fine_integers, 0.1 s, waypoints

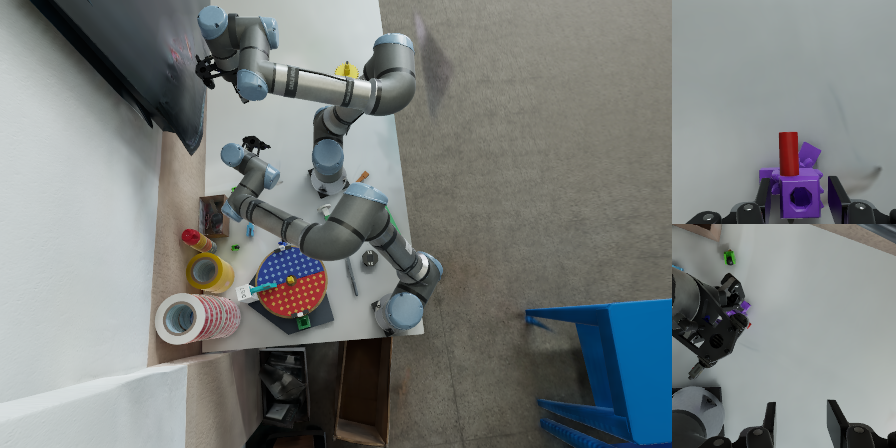R 196 -545 391, 0 -1 -100, 0 -100 1, 39. L 252 -429 79, -17 -20 -96, -74 67 0, 43. Camera 219 244 1429, -11 -24 -96, -91 42 0
19562,-54540,39095,31348,-52,-46,3875,25169,-42866,7896,11671,-26500,1612,4330

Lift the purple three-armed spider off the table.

19591,-54540,39084,31356,137,-95,3904,25142,-42986,7368,11864,-26497,1685,4338
